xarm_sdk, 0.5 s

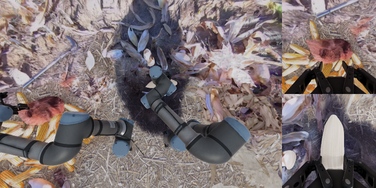R 463 -117 124, 0 -23 -97, -100 -1 0, 73. L 317 860 224, 0 0 -100, 34 -94 0, 74. Camera 214 93 1144, 17 -6 -98, -8 -100 4
right.set_servo_cartesian([463.3, -116.6, 124.2, 179.7, -13.1, -89.5])
right.set_gripper_position(708)
left.set_servo_cartesian([317.1, 860.3, 223.7, -180.0, 0.1, 20.1])
left.set_gripper_position(716)

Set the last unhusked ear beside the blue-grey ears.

right.set_servo_cartesian([466.8, -121.7, 157.2, 179.8, -13.2, -89.3])
right.set_gripper_position(320)
left.set_servo_cartesian([317.1, 860.5, 223.9, -179.9, 0.0, 20.1])
left.set_gripper_position(722)
